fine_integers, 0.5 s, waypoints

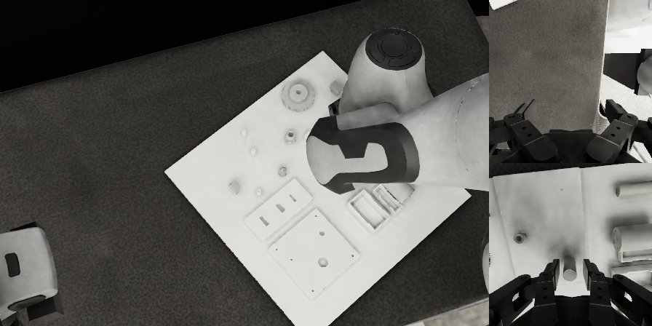R 489 -255 53, -1 0 -100, -96 -29 1, 30. L 322 256 310, -3 -2 -100, -100 -3 3, 85. Camera 163 41 1033, 34 -11 -93, -30 -95 0
48921,-25537,5262,25218,-18633,-47,3024,32180,25571,30992,22329,-21570,-99,8489

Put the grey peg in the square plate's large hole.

48996,-25376,5175,25234,-18647,-42,33,32179,25571,30991,22329,-21570,-99,8488
